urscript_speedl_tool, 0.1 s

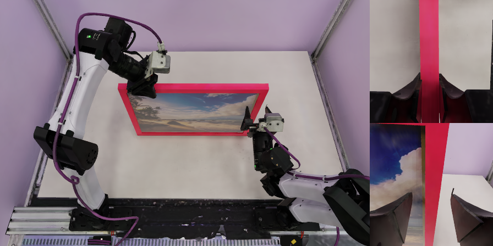R 222 741 476, 0 -25 97, 100 -5 -1, 56. L -99 658 493, 70 71 2, -2 6 -100, 20. Camera 968, -1 86 50, 100 1 0

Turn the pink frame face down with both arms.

speedl(in_tool([0.003, 0.007, -0.020, 0.08, -0.04, -0.02]), a=5) # right
rq_move(79) # right
speedl(in_tool([0.000, 0.000, 0.000, 0.00, 0.00, 0.00]), a=5) # left
rq_move(255) # left
